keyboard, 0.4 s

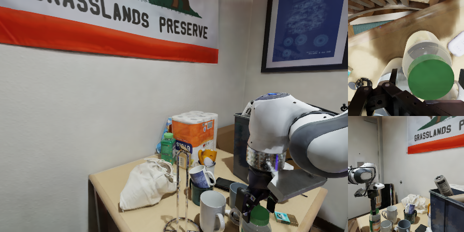R 245 374 413, 6 100 5, -94 7 -34, 85. Camera 526, 0 20 98, 100 -1 0

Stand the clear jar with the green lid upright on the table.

> d1 r62 s6 z3
